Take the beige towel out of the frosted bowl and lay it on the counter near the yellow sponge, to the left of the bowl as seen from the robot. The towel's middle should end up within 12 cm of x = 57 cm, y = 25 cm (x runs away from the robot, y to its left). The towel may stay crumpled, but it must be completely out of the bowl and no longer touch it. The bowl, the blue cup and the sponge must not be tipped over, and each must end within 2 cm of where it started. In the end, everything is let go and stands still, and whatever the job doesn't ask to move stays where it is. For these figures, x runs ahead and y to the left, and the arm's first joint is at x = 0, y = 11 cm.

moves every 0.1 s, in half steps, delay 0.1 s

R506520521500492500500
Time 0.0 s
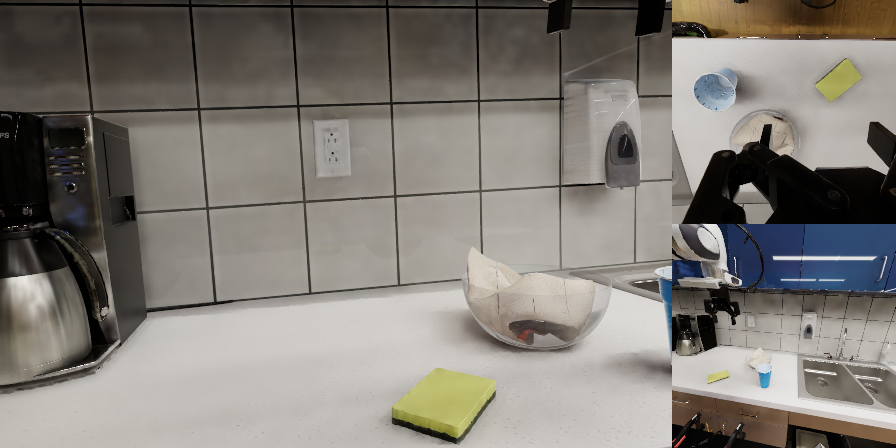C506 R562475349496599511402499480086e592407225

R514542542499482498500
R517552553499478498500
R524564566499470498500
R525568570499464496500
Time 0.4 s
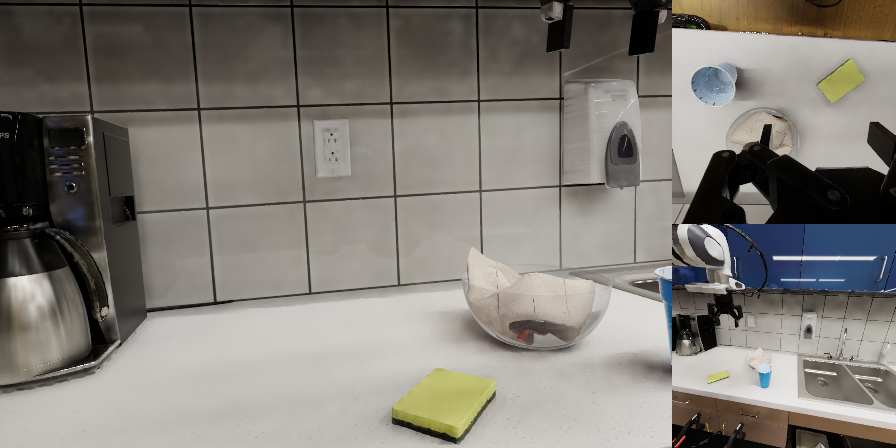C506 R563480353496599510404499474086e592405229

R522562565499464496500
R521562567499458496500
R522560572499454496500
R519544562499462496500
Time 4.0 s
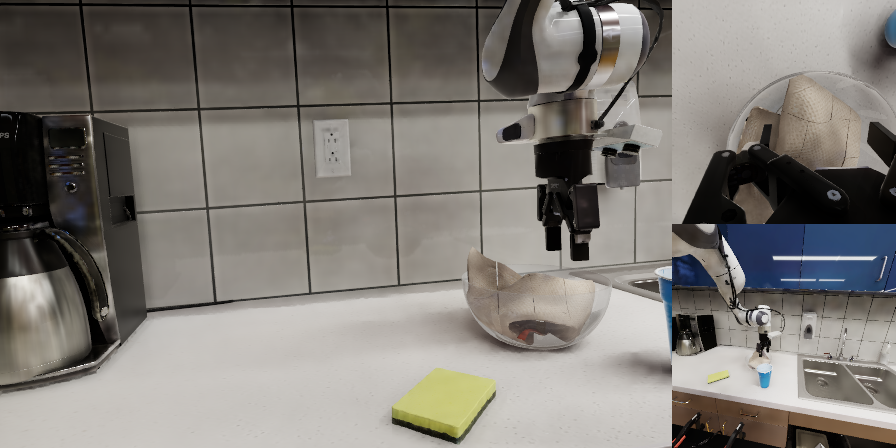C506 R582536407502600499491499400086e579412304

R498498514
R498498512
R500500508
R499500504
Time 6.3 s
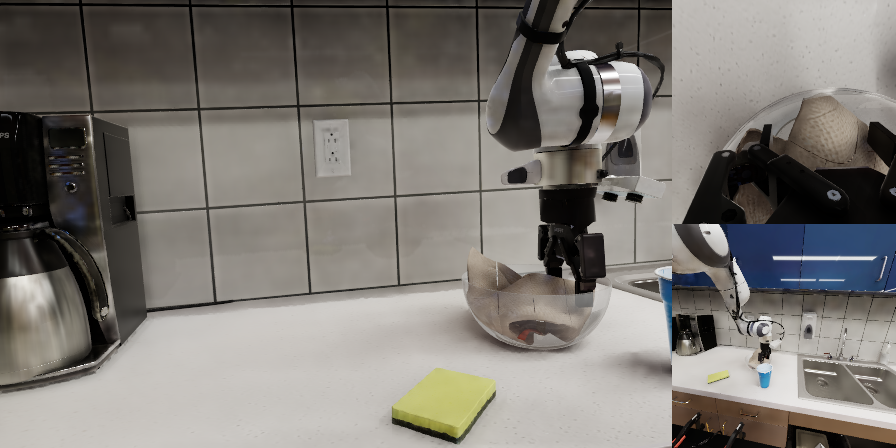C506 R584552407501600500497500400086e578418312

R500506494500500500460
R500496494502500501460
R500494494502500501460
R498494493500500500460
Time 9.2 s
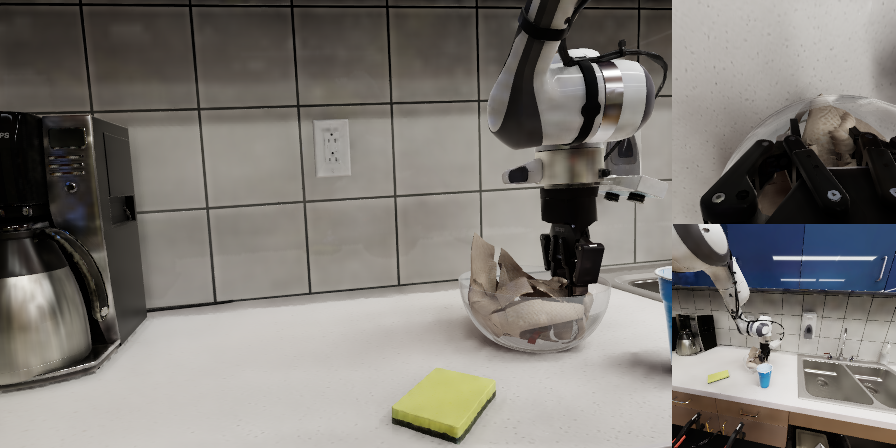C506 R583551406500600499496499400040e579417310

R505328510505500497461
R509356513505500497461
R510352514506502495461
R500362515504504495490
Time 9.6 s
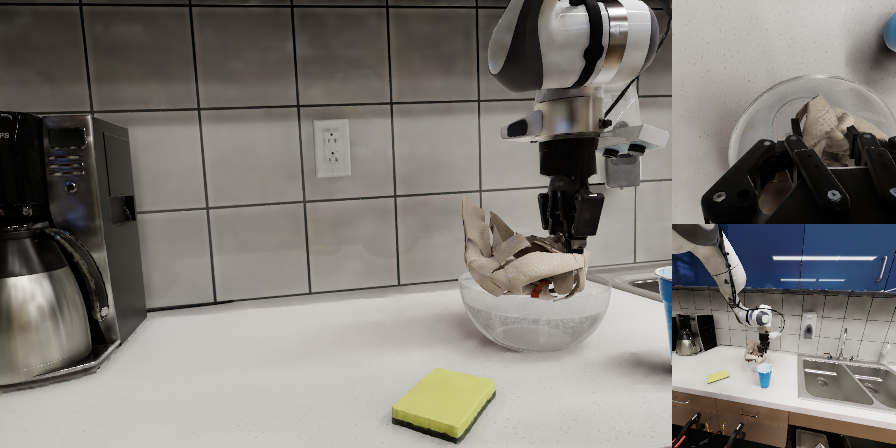C506 R582533405498600498498498400039e581411302

R487362515504504493490
R488394519504504493490
R492426519506504494490
R501456519504504493490
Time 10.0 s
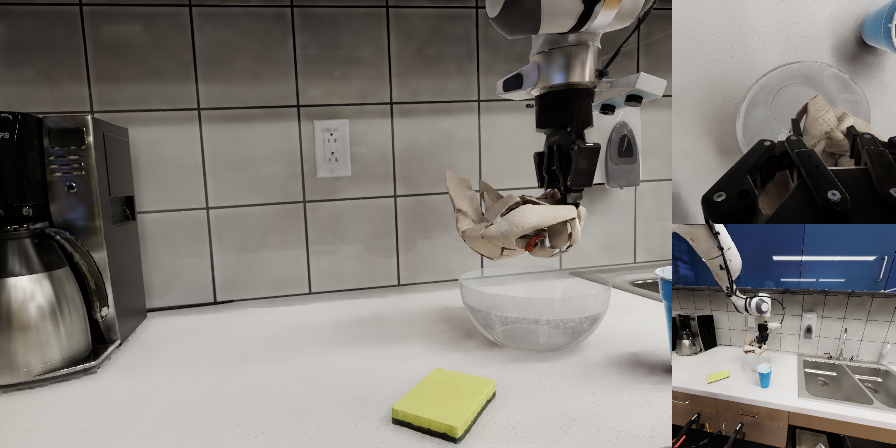C506 R579517404498600498499498400039e582407295

R508474521504506493490
R510478522504506493490
R509476524504504493490
R506478521504504495490
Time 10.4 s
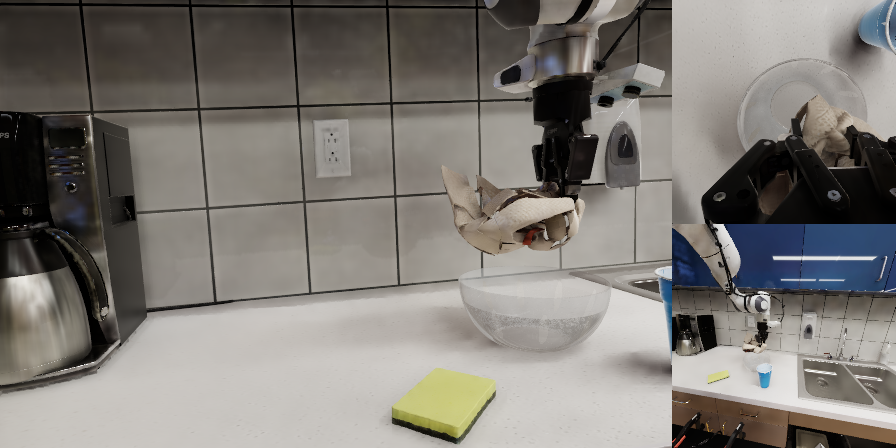C506 R579516404499600499498499400039e582406294

R504482516
R503490509
R503498505
R504502501
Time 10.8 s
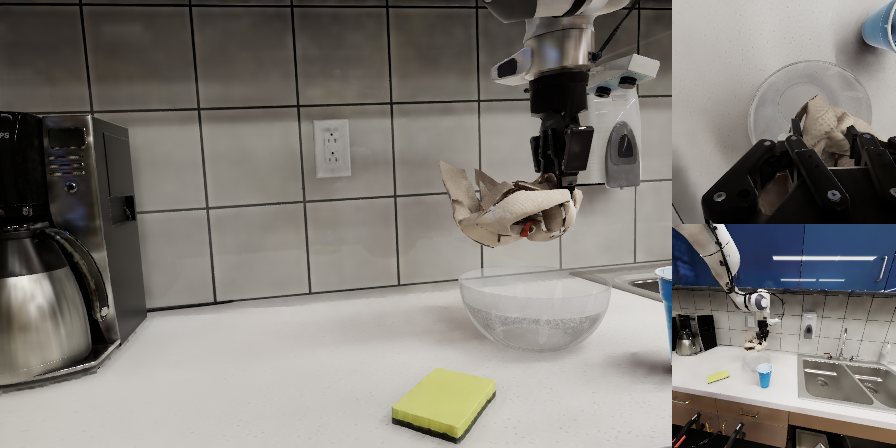C506 R580513406500600500497500400038e582406294

R502506501
R500506500
R499504502
hold
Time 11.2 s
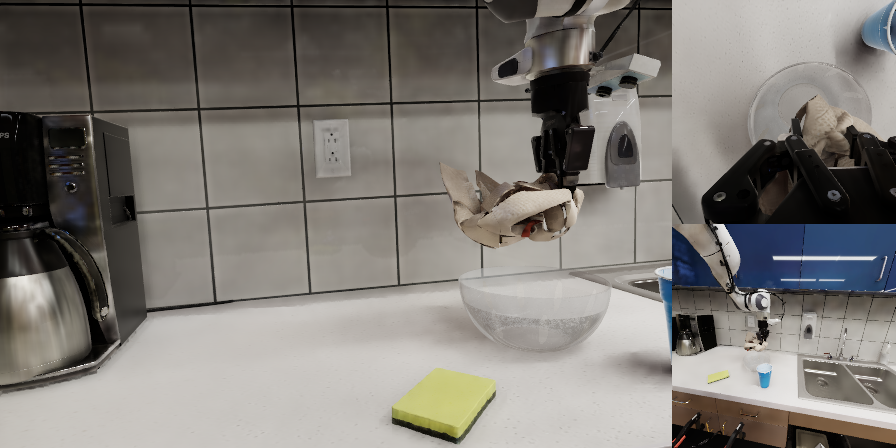C506 R580514406501600500496500400038e582406294

hold
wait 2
R470500497
R440500492
R430500491
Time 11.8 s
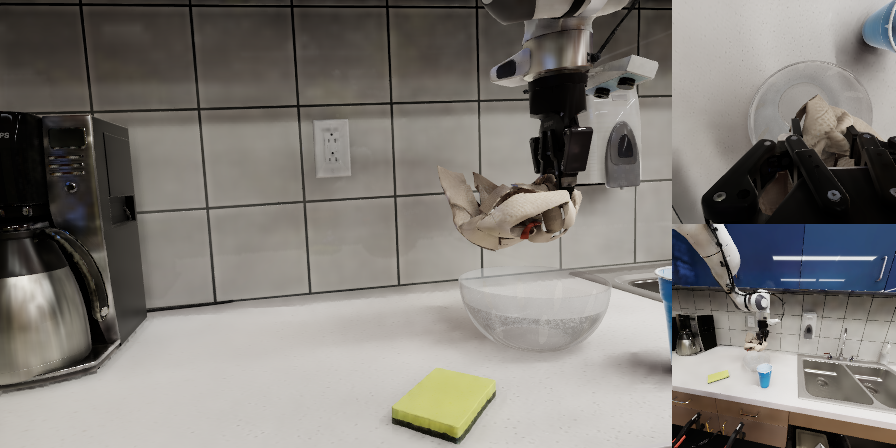C506 R579514406501600500497500400038e581406294

R416500487
R412500486
R408500485
R433500488
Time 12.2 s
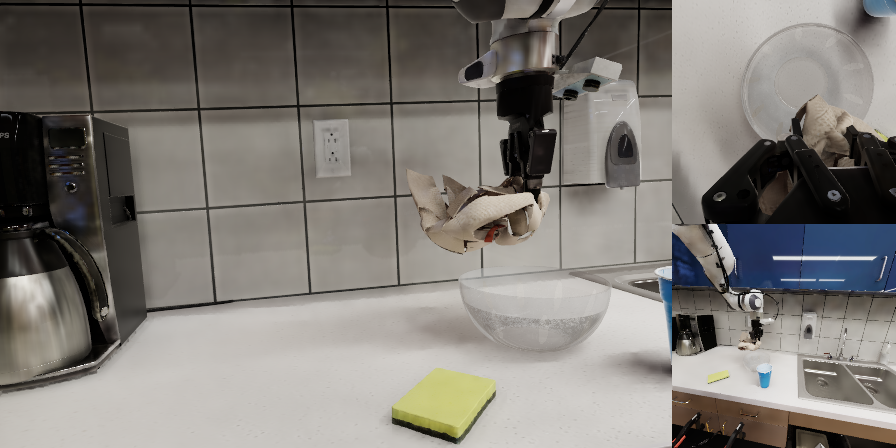C506 R566514405500600500497500400038e579406294

R433502488
R430502489
R418504488
R433504492
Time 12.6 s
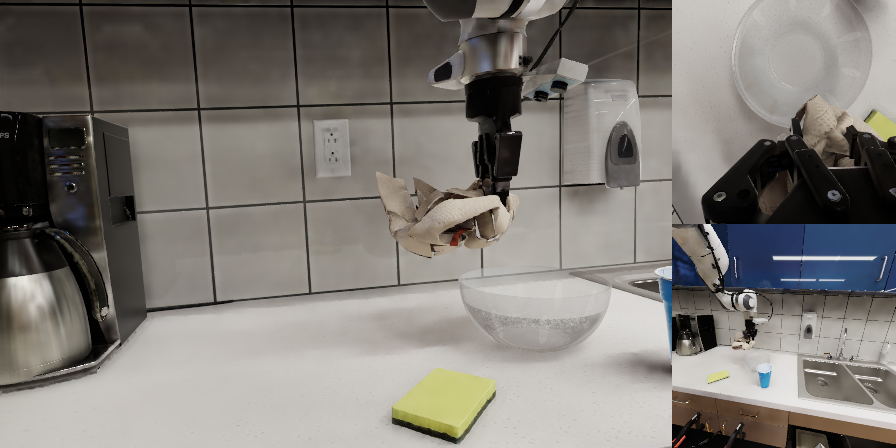C506 R555514403500600500497500400038e576407293

R431508494
R426512494
R416514493
R434512497
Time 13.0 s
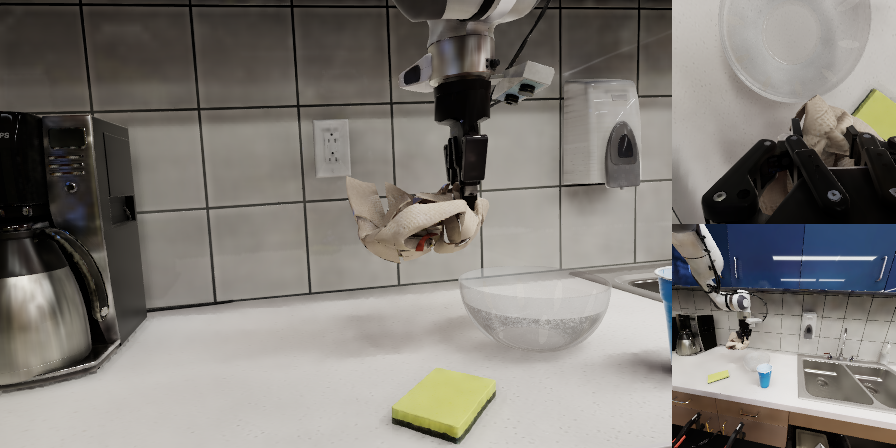C506 R543515401500600499497499400038e574407294

R432522496
R432530498
R421538499
R439532502
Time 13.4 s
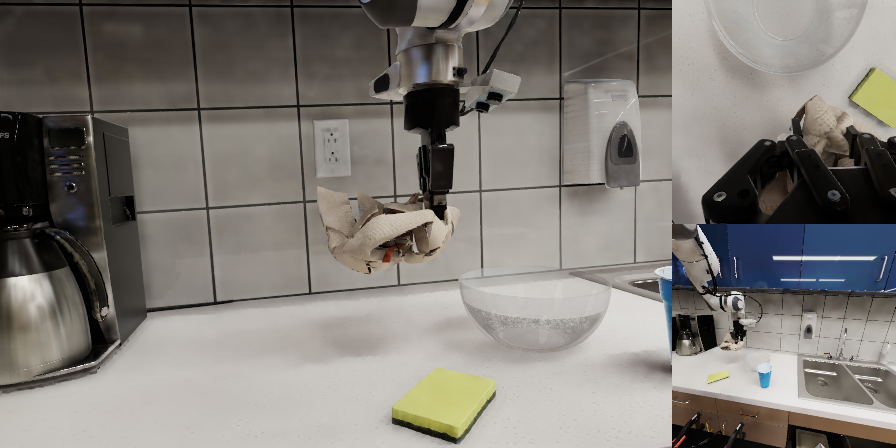C506 R533518399501600498497498400038e571409296

R456552506
R476570509
R484586510
R494596506
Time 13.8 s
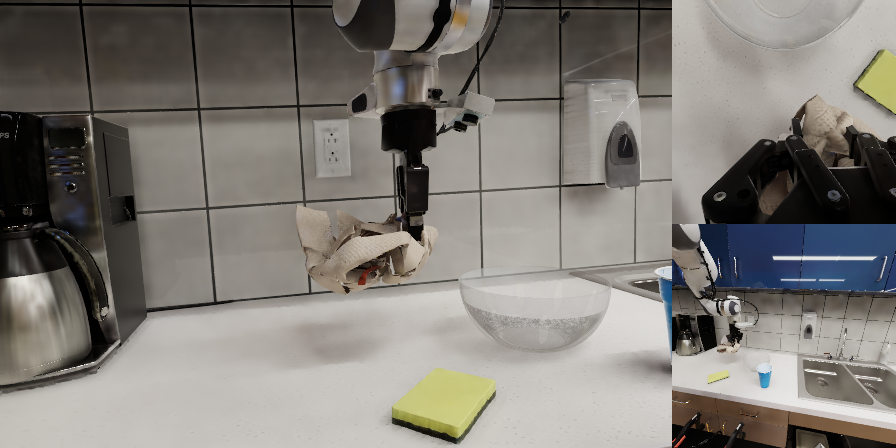C506 R526527399501600498497498400038e567412300

R501592502
R506580500
R506564500
R510548501
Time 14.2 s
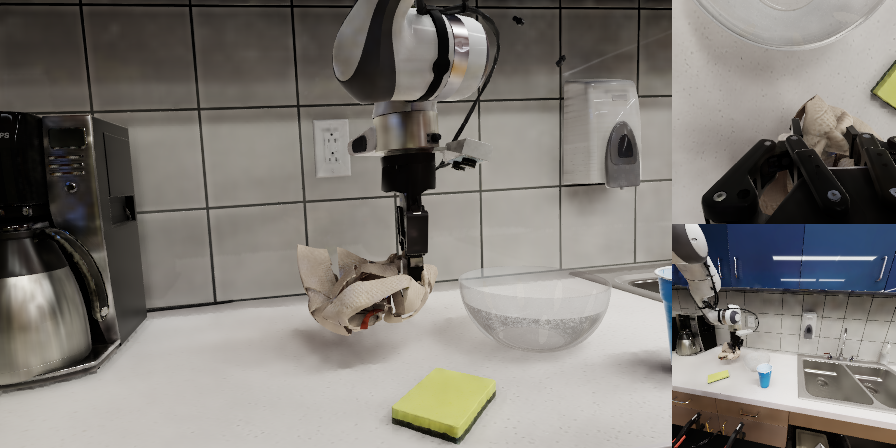C506 R526539400502600498497498400038e565415304

R511536499
R511528499
R509524499
R509522499
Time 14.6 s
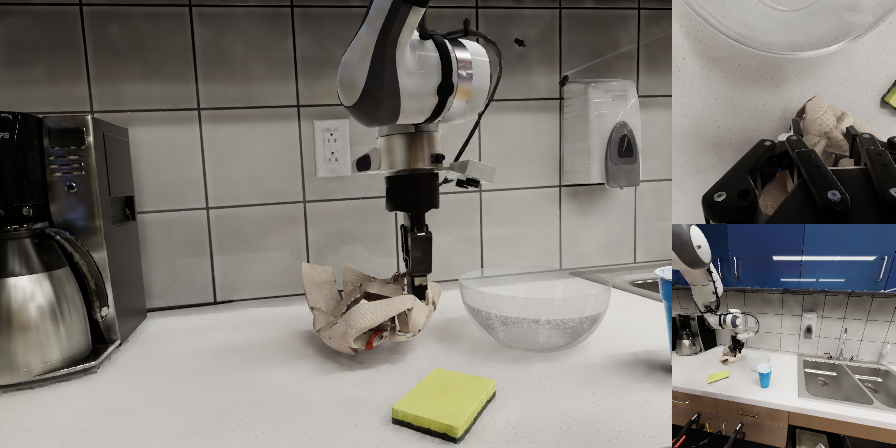C506 R527544400502600498496498400038e564417307

R509522497
R509522497
R507520496
R506514495503498503490
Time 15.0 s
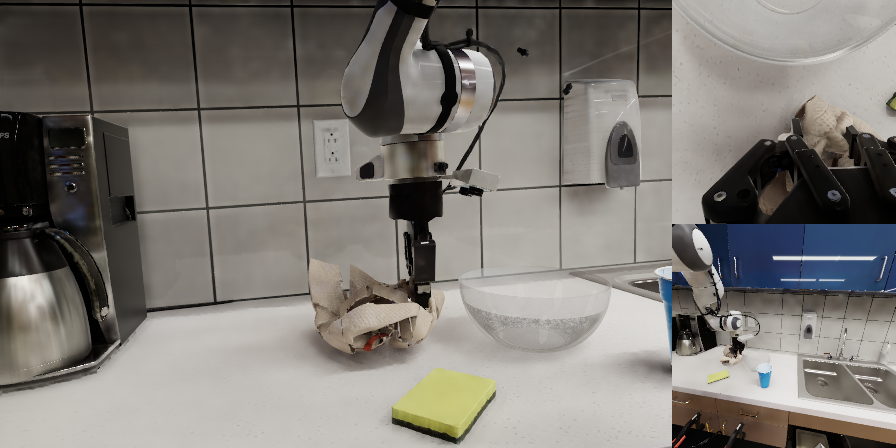C506 R529547400502600498496499400038e564418308

R503510497503496503490
R503506497505496504490
R503504497505496504490
R503504497503496503490
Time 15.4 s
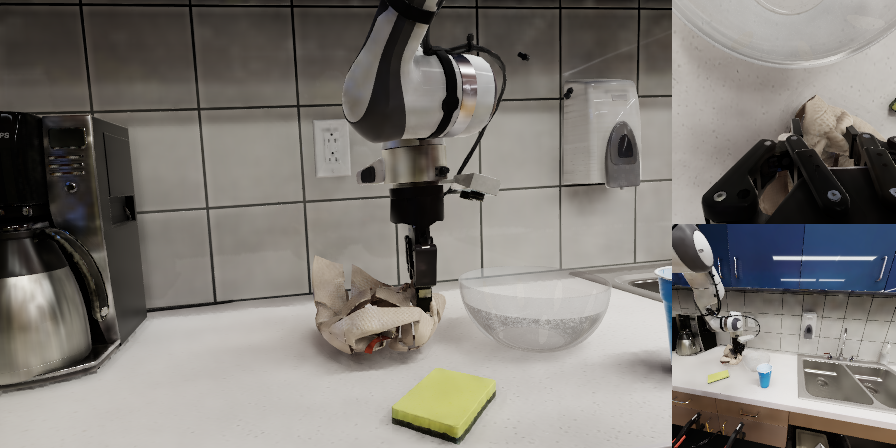C506 R529548400502600499495499400038e564419309

R502502494
R502502494
R502500494
R502496494
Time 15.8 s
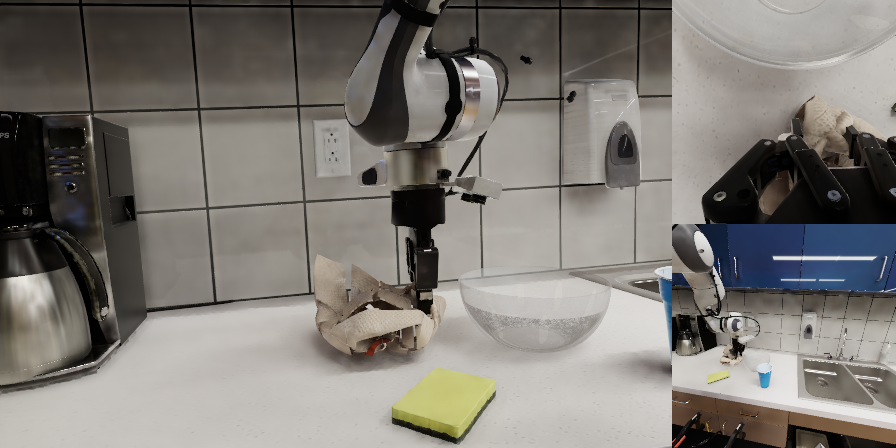C506 R529549401502600500497500400038e564419309

R502494494
R499494496
R499494496
R501496498
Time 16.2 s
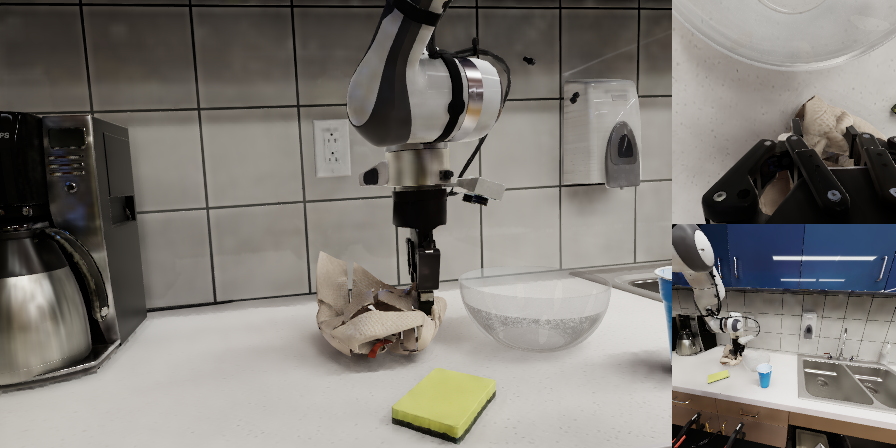C506 R529549400501600500497500400038e565418308

hold
hold
R502502501500502500540
R502504501500502500540
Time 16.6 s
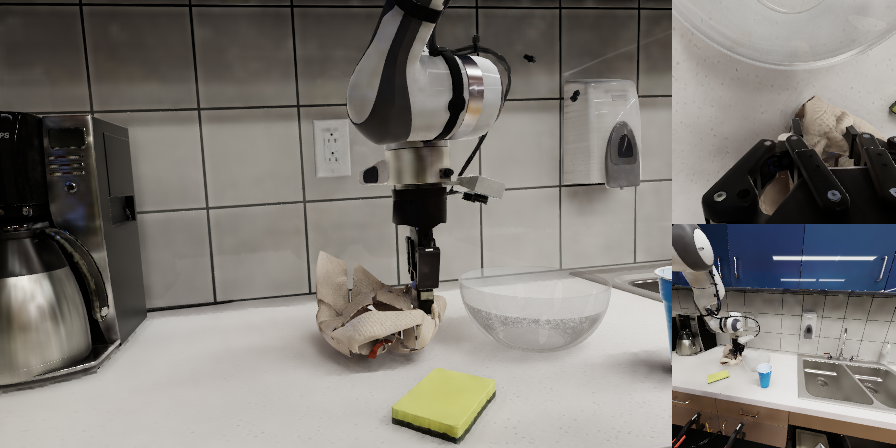C506 R529549400501600500497500400038e565418308

R502504501500502500540
R499504502500502500540
R499478502500502500531
R499454504500500500521
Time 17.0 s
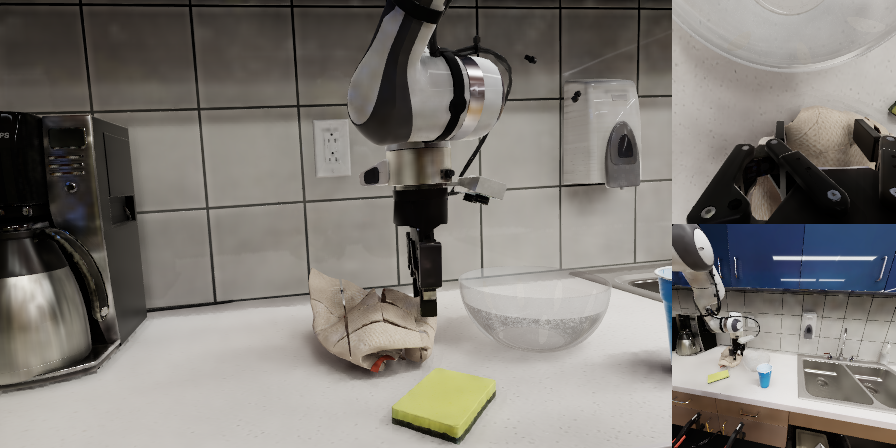C506 R529549400501600500497500400070e565418308

R500420500500500500511
R502392494
R505376476
R507370462
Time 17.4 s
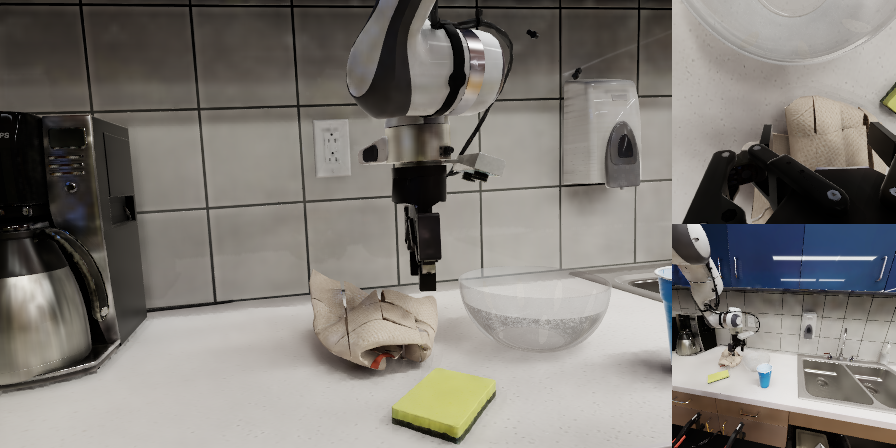C506 R529539400500600501497501400086e567414304

R511382443
R514396427
R511434436
R508466454
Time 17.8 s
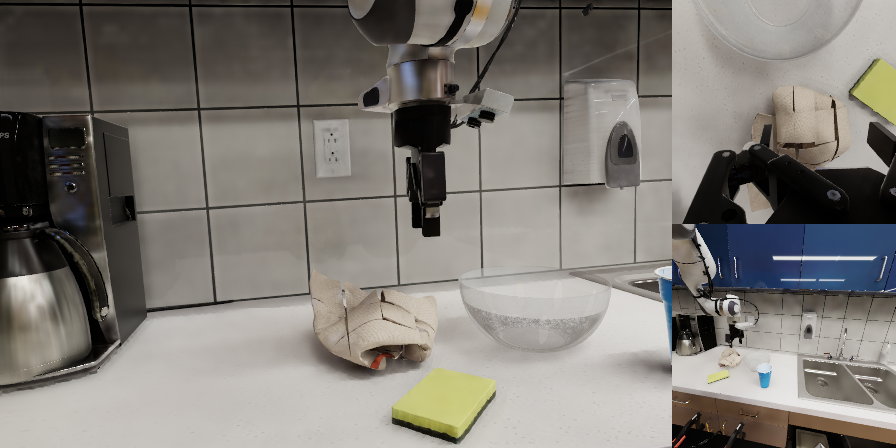C506 R530521395500600501499501400086e571407294

R504490472
R502504486496504499500
R500506492496506499500
R499502498
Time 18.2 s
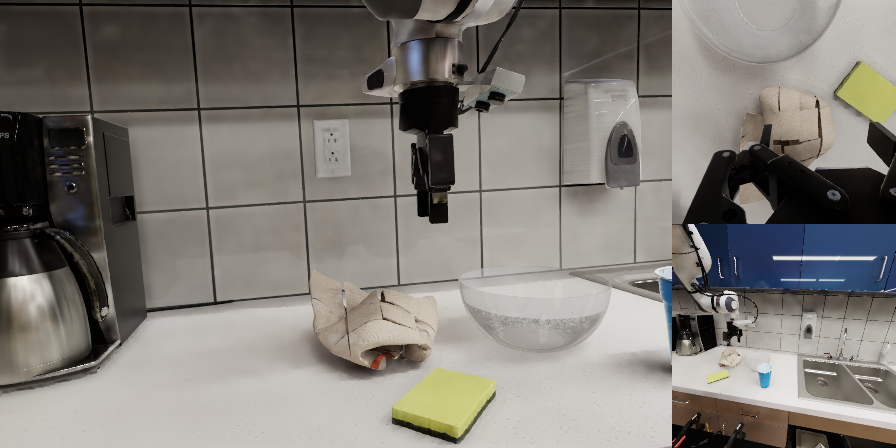C506 R531519390500600501498501400086e573405289

hold
R497498503
R497498503
R494498505
